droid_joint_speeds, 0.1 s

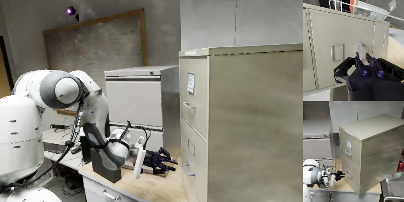R joints 4 7 -4 -140 -104 119 54, 545 -188 246, 44 -85 -30, -18 25 -95, 33. Camera -168 -555 750, 81 54 -23, 54 -84 -6

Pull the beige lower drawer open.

[0.00, 0.00, 0.00, 0.00, -0.02, 0.00, 0.01, 0.62]
